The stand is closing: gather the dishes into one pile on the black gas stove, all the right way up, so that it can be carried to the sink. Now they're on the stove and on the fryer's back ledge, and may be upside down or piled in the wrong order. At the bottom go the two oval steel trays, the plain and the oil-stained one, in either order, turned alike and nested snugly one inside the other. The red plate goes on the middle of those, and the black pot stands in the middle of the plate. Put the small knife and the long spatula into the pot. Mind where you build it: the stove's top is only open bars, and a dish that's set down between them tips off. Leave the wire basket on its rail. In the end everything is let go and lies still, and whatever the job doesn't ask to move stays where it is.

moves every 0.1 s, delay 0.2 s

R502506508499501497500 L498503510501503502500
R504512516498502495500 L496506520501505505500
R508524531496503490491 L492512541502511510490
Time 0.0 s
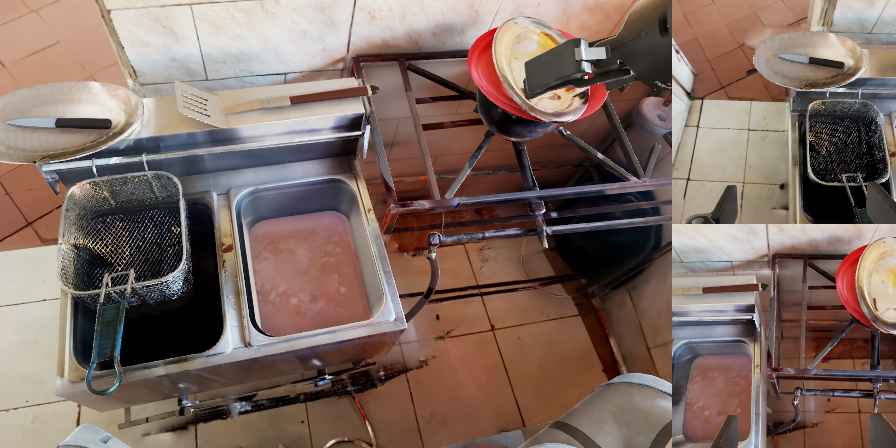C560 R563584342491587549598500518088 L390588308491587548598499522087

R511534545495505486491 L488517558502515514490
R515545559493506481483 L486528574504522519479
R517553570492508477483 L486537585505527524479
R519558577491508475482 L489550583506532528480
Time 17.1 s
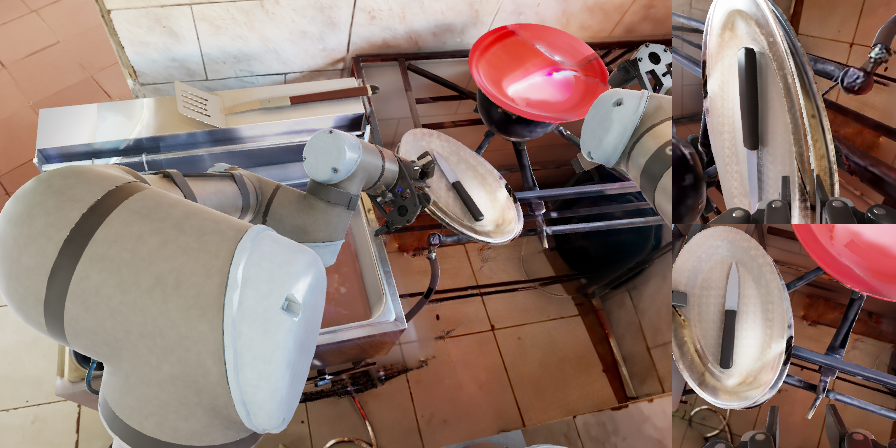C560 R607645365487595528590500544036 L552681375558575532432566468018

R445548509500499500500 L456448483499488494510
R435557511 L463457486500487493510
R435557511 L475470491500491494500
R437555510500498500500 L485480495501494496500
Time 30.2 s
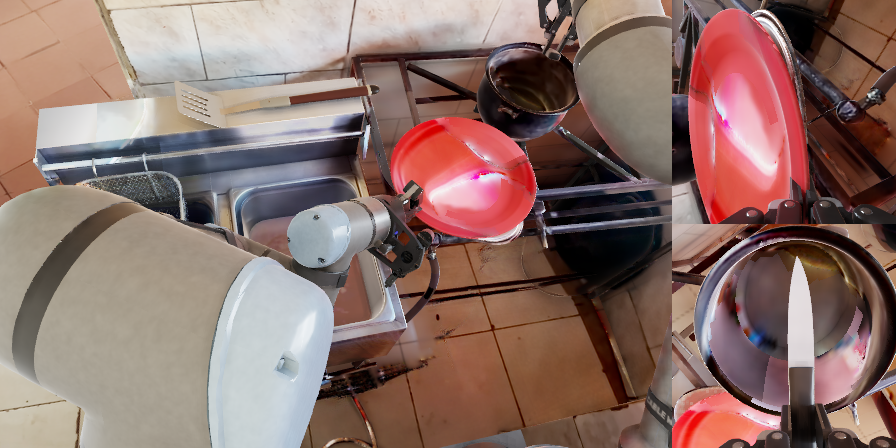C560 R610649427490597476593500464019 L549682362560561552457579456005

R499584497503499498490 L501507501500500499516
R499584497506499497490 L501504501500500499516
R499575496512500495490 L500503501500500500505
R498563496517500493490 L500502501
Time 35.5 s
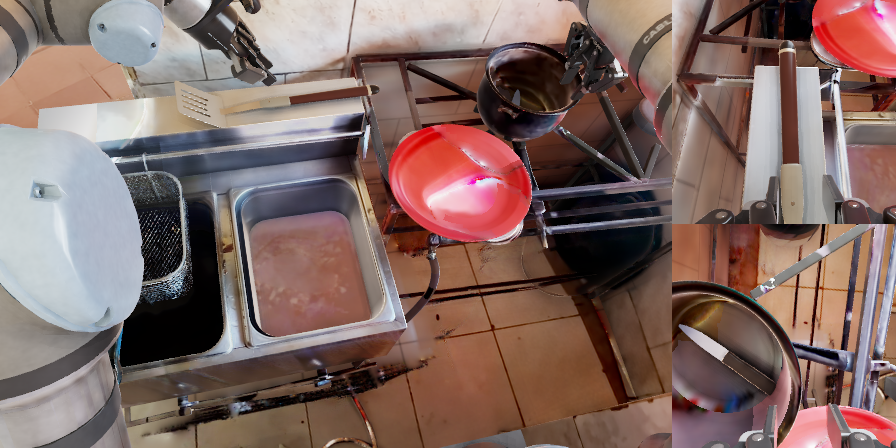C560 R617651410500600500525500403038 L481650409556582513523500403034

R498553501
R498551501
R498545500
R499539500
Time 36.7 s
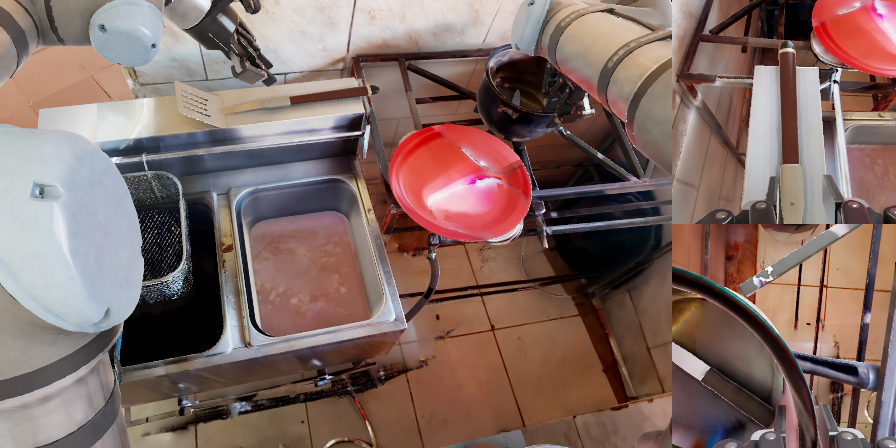C560 R617672410500600500524500403007 L481650409556582513523500403034

R500498500500499500495
R500498500500499500495
R502488502500499500495
R503477504501500500495
R507455509503500501495
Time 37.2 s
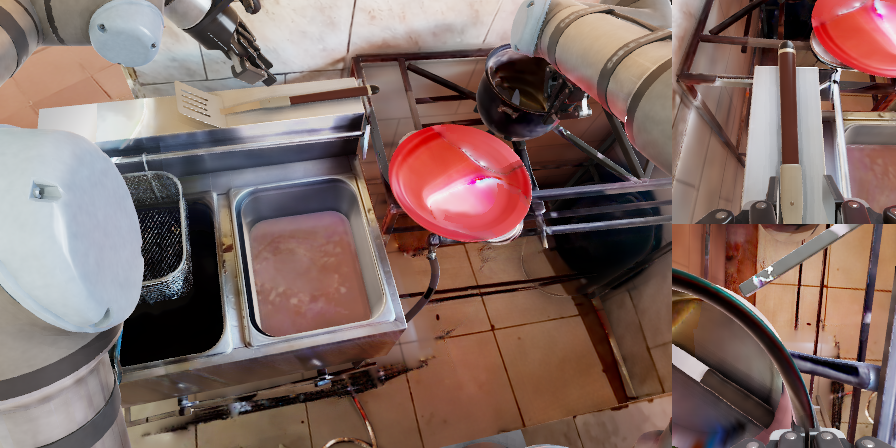C560 R617672410500600500525500403005 L481650409556582513523500403034

R510435514505500501495
R503421505507501501496
R495413495508500501496
R475432469506500501496
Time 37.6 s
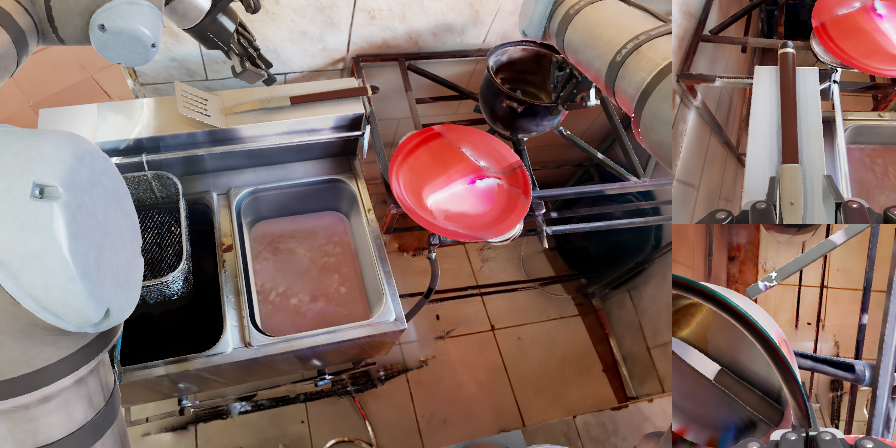C560 R618662412500600501525501403005 L481650409556582513523500403034

R459454447505500501496
R445476429
R437490418
R433498413
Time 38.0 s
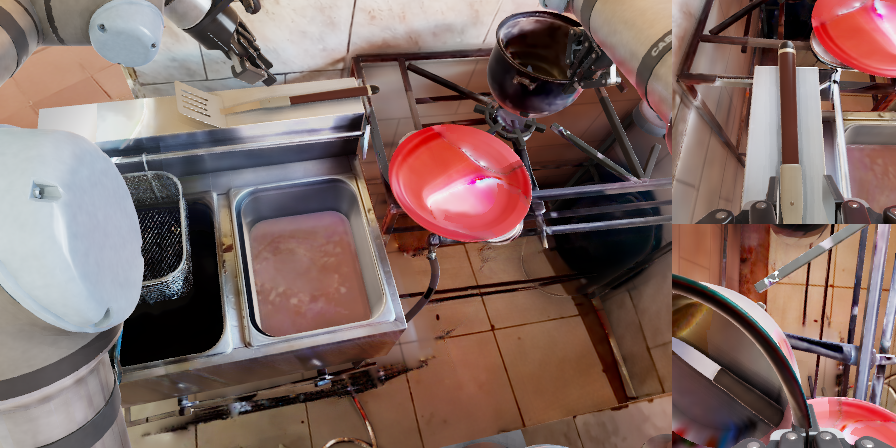C560 R612647403499600505525505403005 L481650409556582513523500403034

R431501410
R431504409
R431505409
R440515420
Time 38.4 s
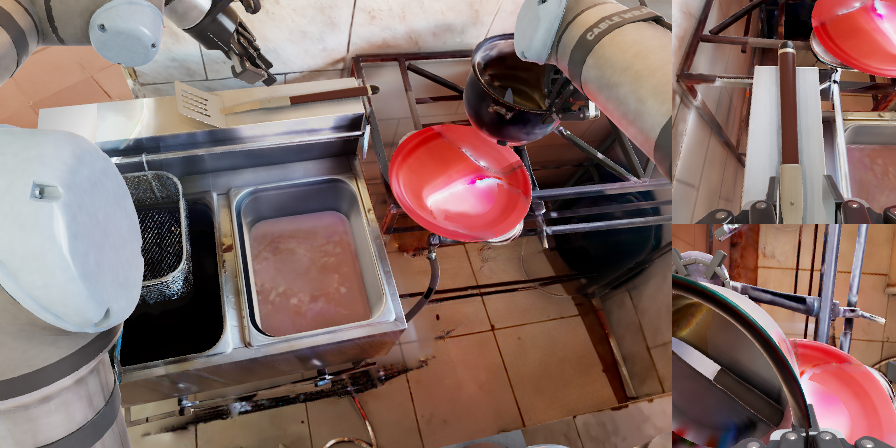C560 R593647379499600506525506403005 L481650409556582513523500403034

R448524431
R465530453
R478533471
R489524485
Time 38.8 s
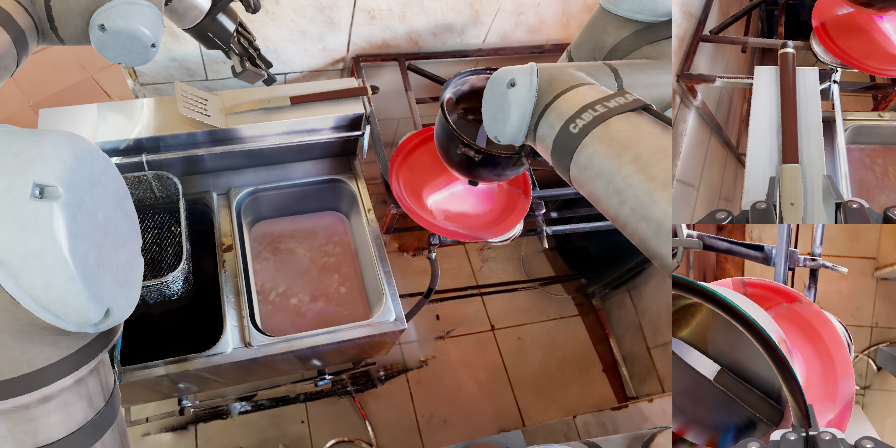C560 R581651363499600506525506403005 L481650409556582513523500403034

R495516493
R498507498
R499503500
hold
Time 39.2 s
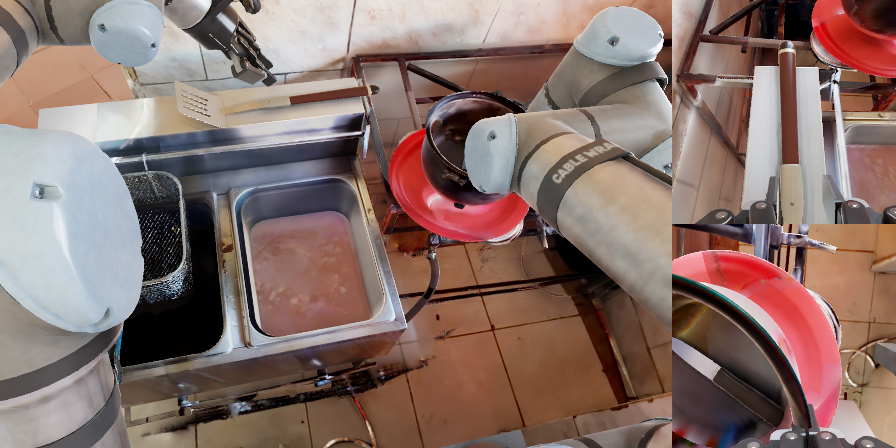C560 R578657359499600506525506403005 L481650409556582513523500403034

hold
R500499502
hold
hold
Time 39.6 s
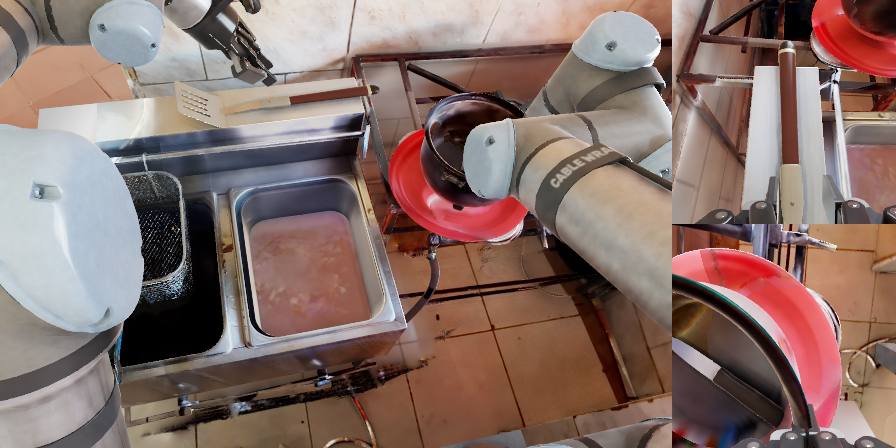C560 R578658359499600507525507403005 L481650409556582513523500403034

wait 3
R500506501
R501513502
R501517502
R501521501
R501519500
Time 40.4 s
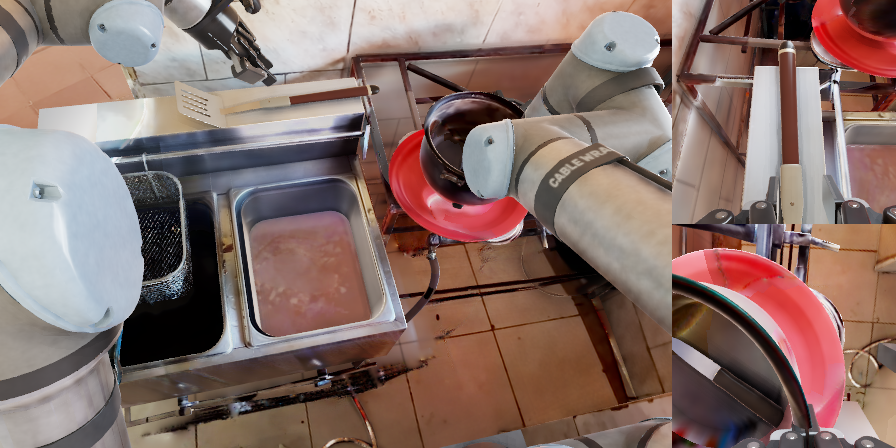C560 R578659360498600507525508403005 L481650409556582513523500403034

R501517500
R500512499499501500529
R500508499499501500529
R500505499499501500529
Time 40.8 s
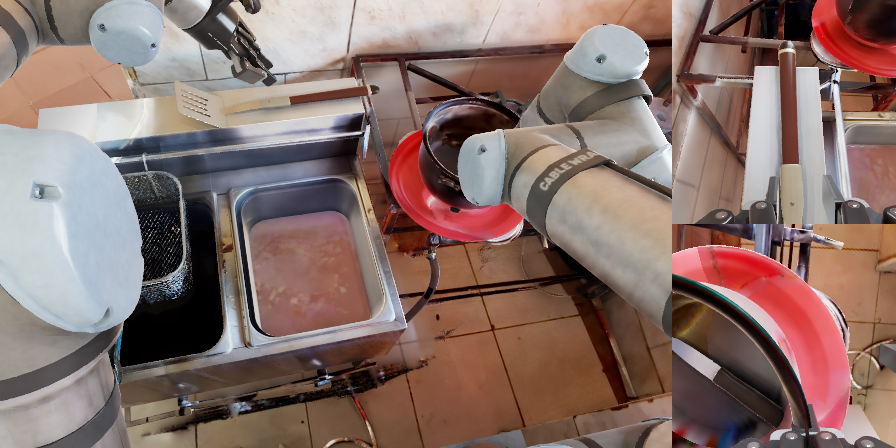C560 R578663360499600507524507403005 L481650409556582513523500403034

R500503499500500500529
R500502498499500500519
R500502498
R500502498
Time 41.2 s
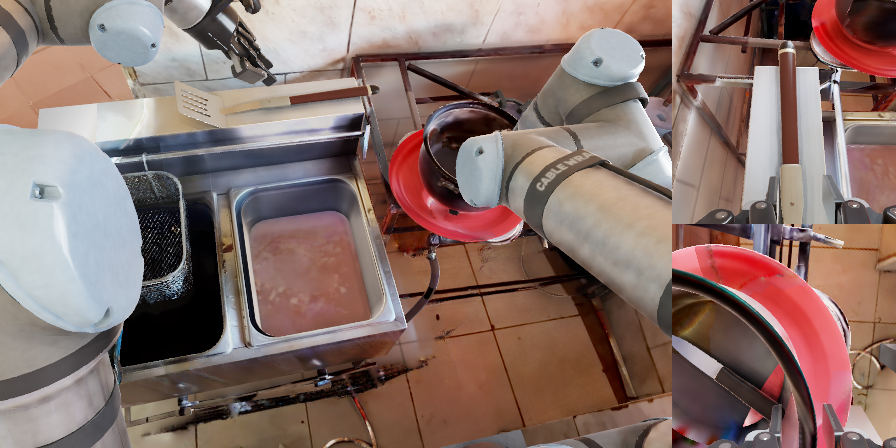C560 R578664360499600507524507403034 L481650409556582513523500403034

R500501498
hold
hold
hold
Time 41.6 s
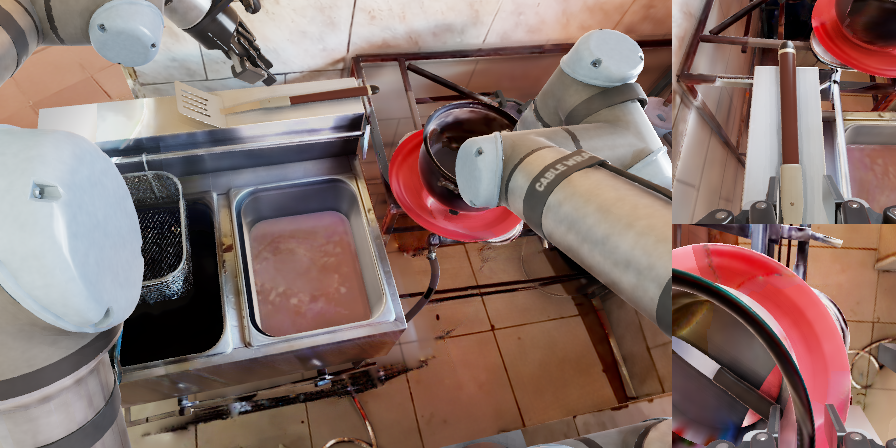C560 R578664360499600506524507403034 L481650409556582513523500403034

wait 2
R500488501 L506509502
R500477501 L512519504
R503454501 L523534508
R505435502 L531547510
R529429502 L531547510500499500500
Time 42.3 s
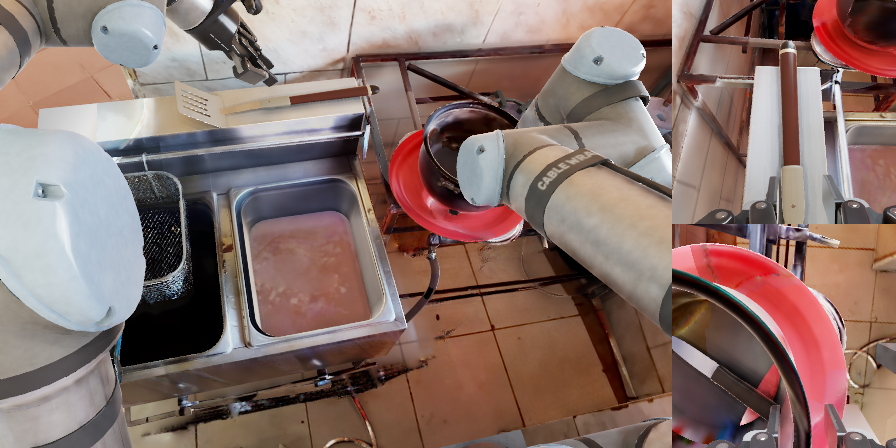C560 R578661360499600506524506403034 L482652410556582513523500403034

R551429502 L529543509
R575439502 L523534507
R592448502 L518526505
R595457502 L512518503
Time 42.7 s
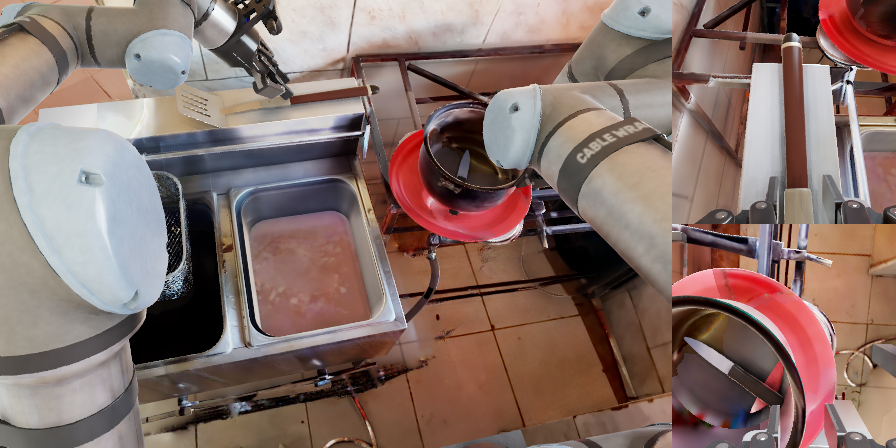C560 R589644360499600506524506403034 L490664412556582514524500403034

R593464502 L507511501
R577473502 L504506501500500500466
R562479501 L502503500500500500466
R541487501 L502502500500500500466
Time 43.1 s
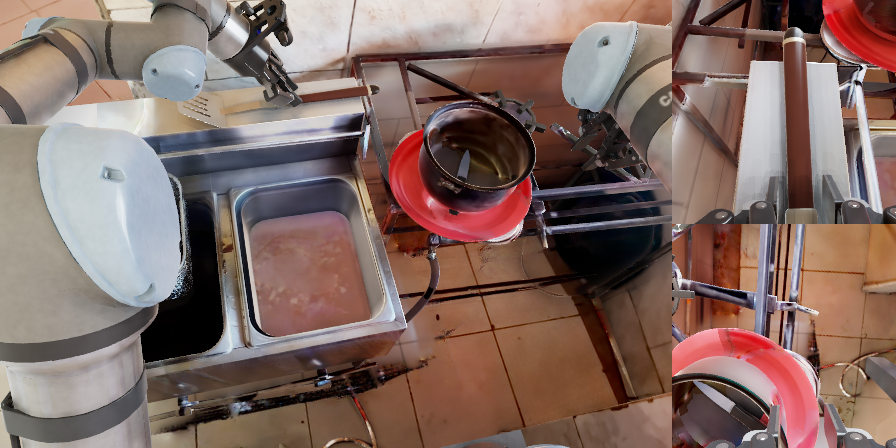C560 R610634361498600506524506403034 L492667413555582514524500403034

R525492501 L501502500
R514495501 L501502500500500500481
R507498501 L501502499500500500482
R503499501 L500502499499500500483
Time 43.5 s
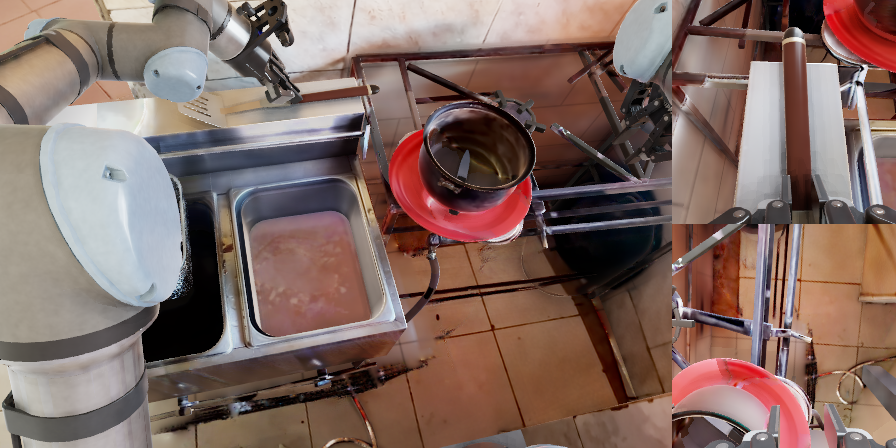C560 R618632361498600506524506403034 L492667413555582514524501403017

L500502499499500500483
L500502499
L500502499
L500502499
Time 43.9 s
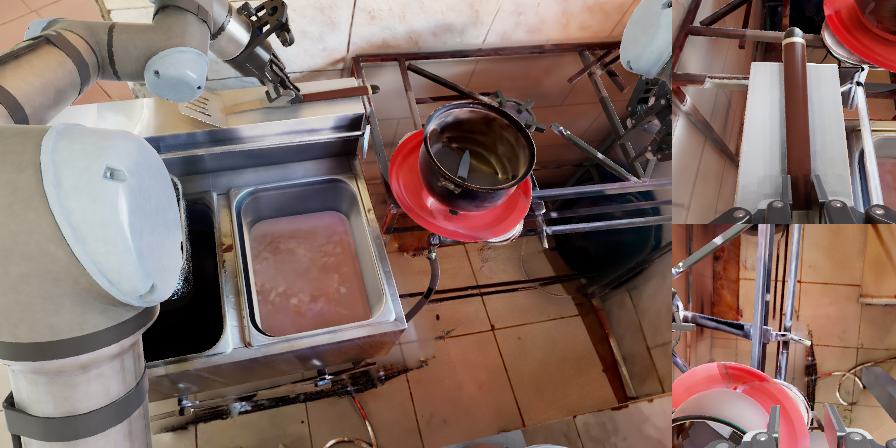C560 R619632361498600506524507403034 L492667413555582514524501403017

L500502499
L500491499
L500481499
L501460496
L502440494
L510430474500501505487
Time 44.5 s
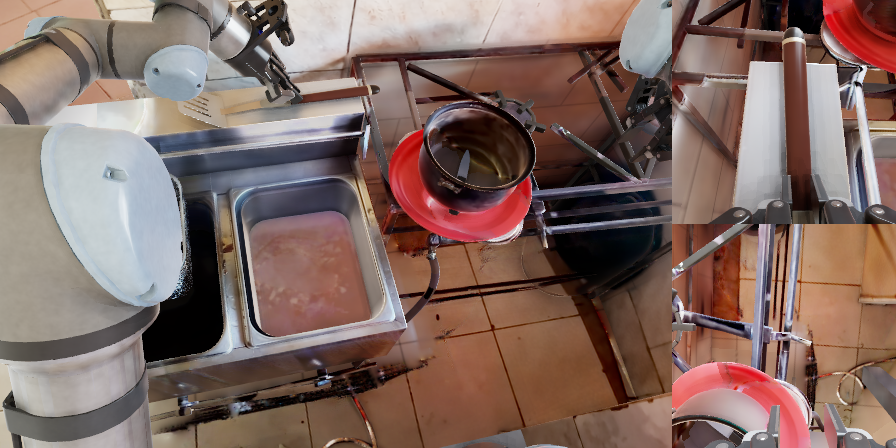C560 R619632361498600506524507403034 L492666412555582513524499403012

L517428455499502509494
L525436434498502513500
L531445418497503516500
L537453410497503518500
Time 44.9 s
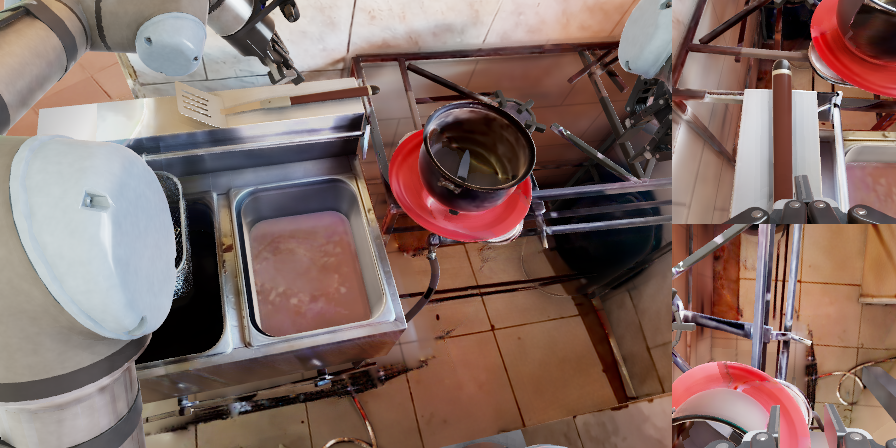C560 R619632361498600506524507403034 L496648404550586512523500403000

L542458407497503520500
L556468418496503522500
L569476430496502524500
L583489455496502525500
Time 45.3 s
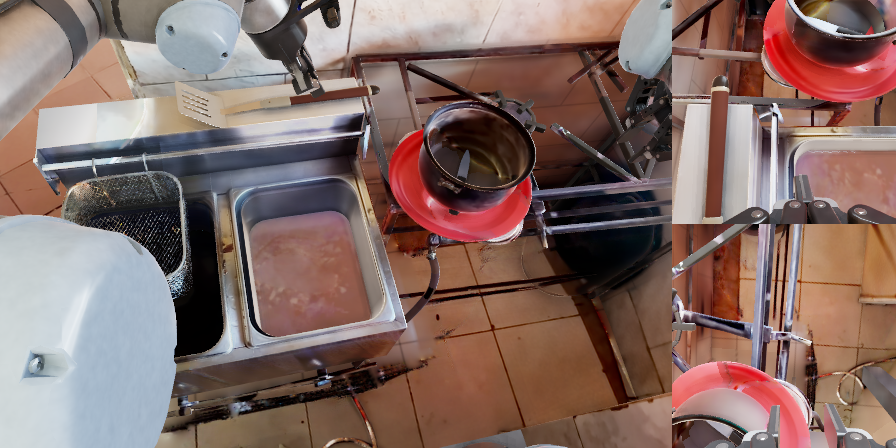C560 R619632361498600506524507403034 L505639385538592508521500402000

L593498477496501525500
L592506494496501522500
L587511503497500520500
L571511506498500516500
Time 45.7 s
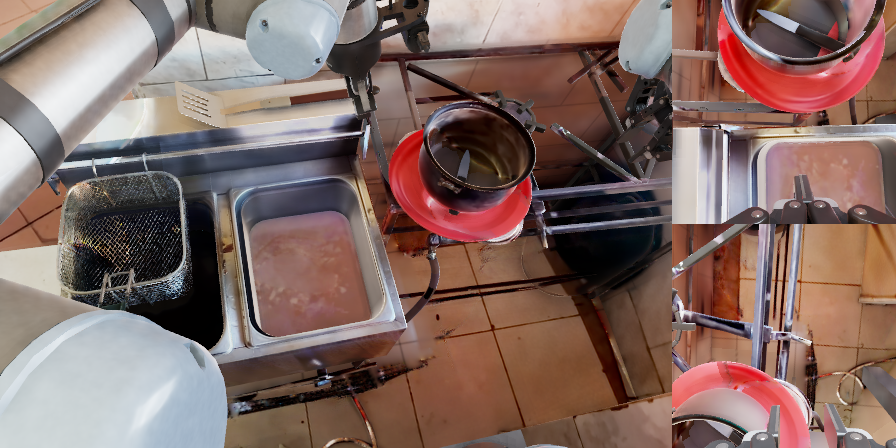C560 R619632361498600506524507403034 L525637375519598504519500402000

L557510506498500512500
L538507504499500508500
L523504503499500505500
L512502501
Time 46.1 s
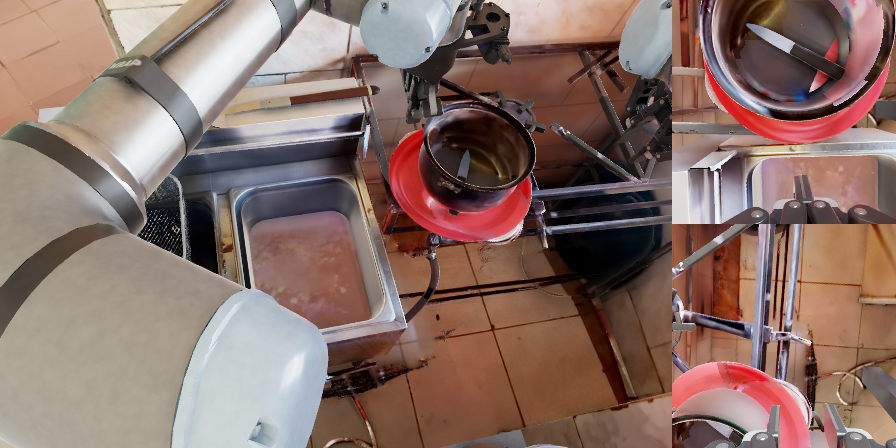C560 R619632361498600506524507403034 L542640377506600501519500402000

L506500501
L502500500
hold
hold
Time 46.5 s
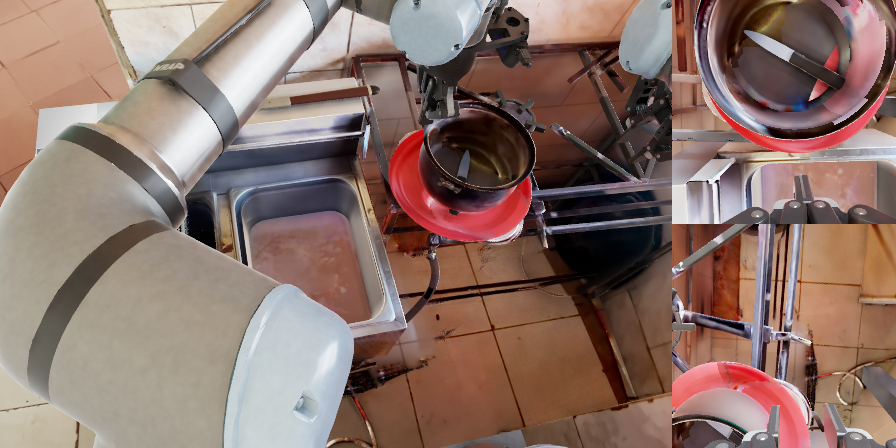C560 R619632361498600506524507403034 L545640377504600501519500402000

hold
hold
L490499506501500497514
L481499511501500494500
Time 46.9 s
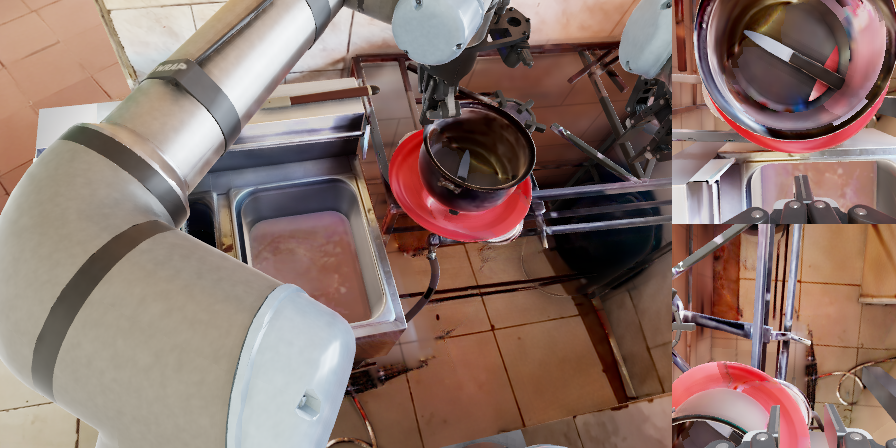C560 R619632361498600506524507403034 L545640377504600501519500402000

L461499523502499489513
L444497532504499484513
L426498542505498480512
L414498548505498477510
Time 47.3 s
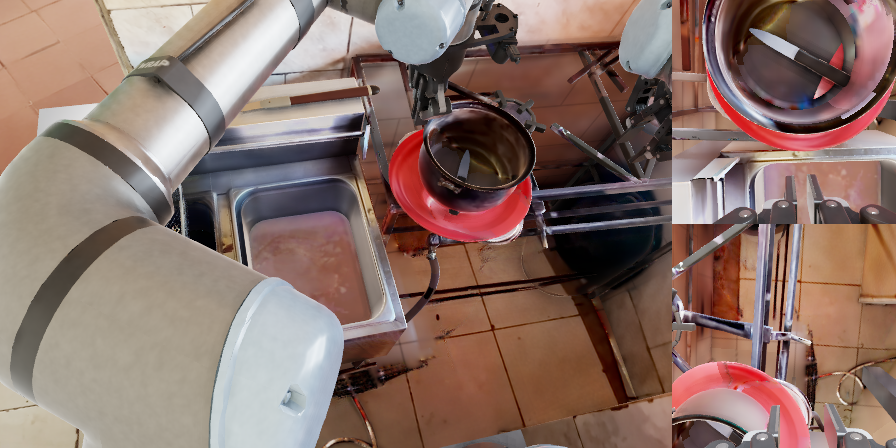C560 R619632361498600506524507403034 L537641382511599502520500402014

L406500552506498475517
L401502554506498474518
L402515554506498474514
L404526553506498474512
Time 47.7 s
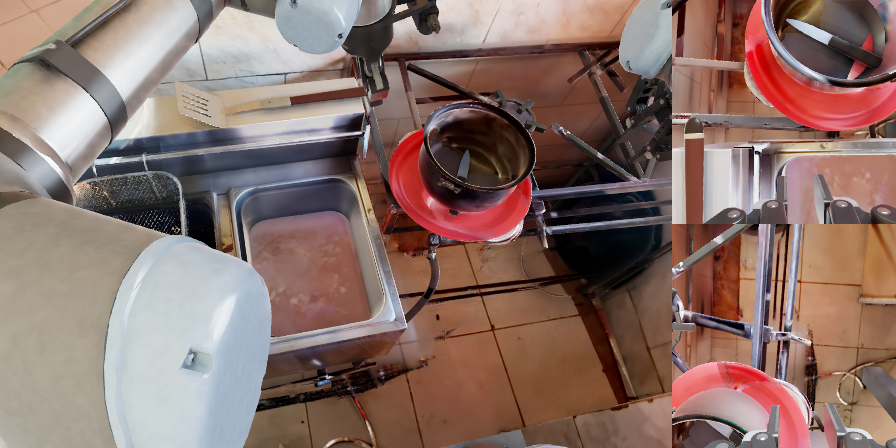C560 R619632361498600506524507403034 L516641394531595506521500402027

L414537547506498477507
L423544542505498480506
L439543532504499484500
L453537525503499488500
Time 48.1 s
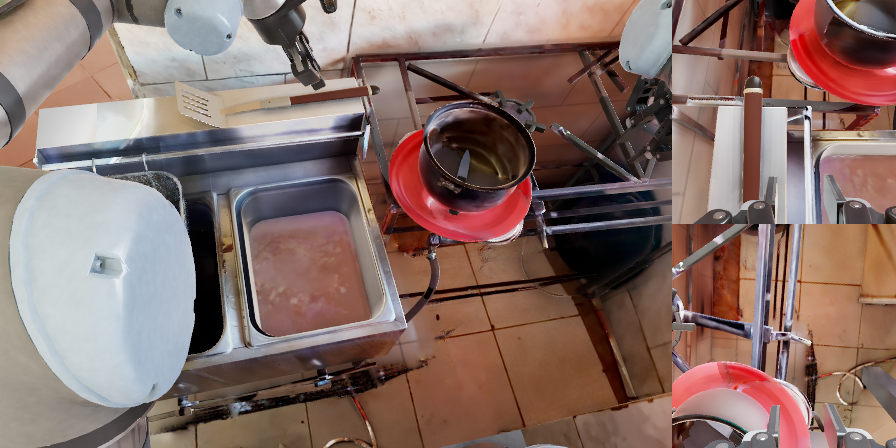C560 R619632361498600506524507403034 L497647405547588511523500403036

L469526516502499492500
L481517509501499495500
L489510505
L494505502
